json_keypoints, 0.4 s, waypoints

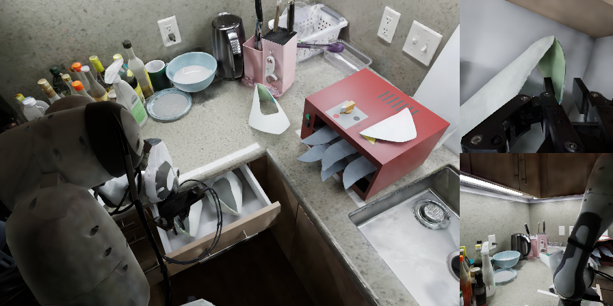R 386 124 -68, -31 -7 -95, -73 66 19, 27. Camera -11 -174 862, 60 13 -79, 8 -99 -10
{"arm": {"points": [423.0, 133.3, 46.2, 402.7, 108.9, -71.9, 368.8, 139.8, -63.2]}}

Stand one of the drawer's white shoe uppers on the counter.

{"arm": {"points": [428.1, 136.4, 42.2, 400.7, 121.9, -74.2, 385.9, 135.0, -70.6]}}
